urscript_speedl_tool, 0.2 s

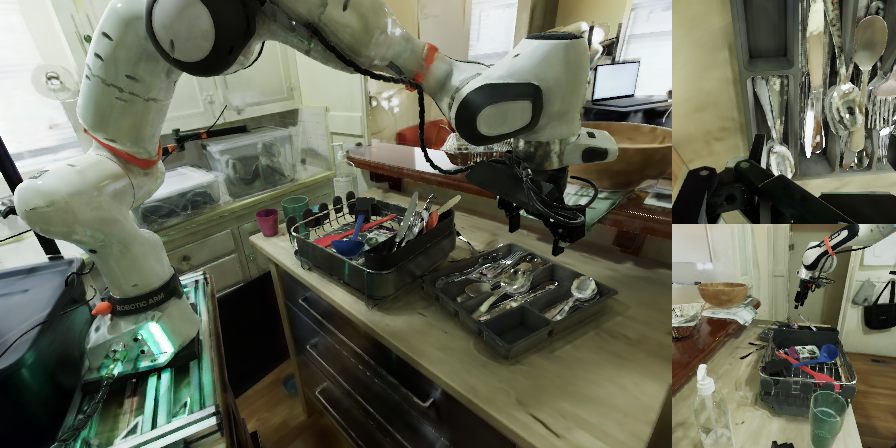R 336 330 535, 14 98 13, -38 -6 92, 84. Camera 515, -4 43 90, 99 10 0

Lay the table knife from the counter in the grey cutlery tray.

speedl(in_tool([0.000, 0.002, 0.003, 0.00, 0.01, -0.01]), a=5)
rq_move(0)
